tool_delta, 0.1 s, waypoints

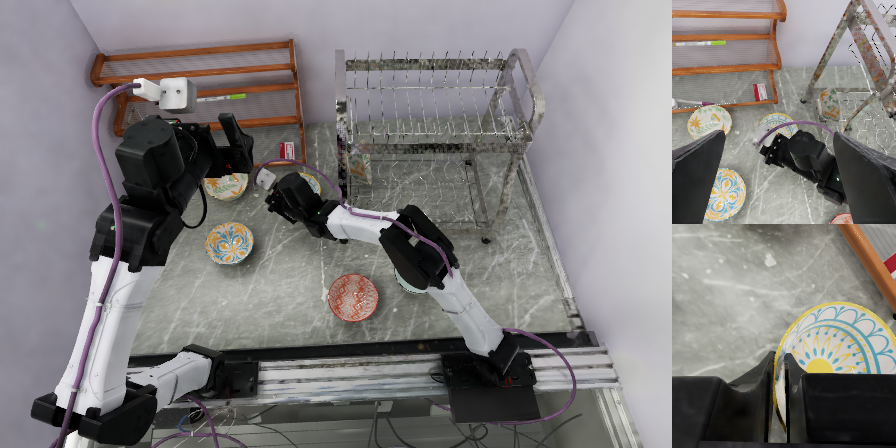R -148 928 604, -60 52 61, 52 -32 79, 8. L -195 525 473, 17 19 97, 98 -17 -13, 90. Camera 973, -1 86 50, 100 1 0

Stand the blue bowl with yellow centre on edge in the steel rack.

R494499502499499500492 L500500500
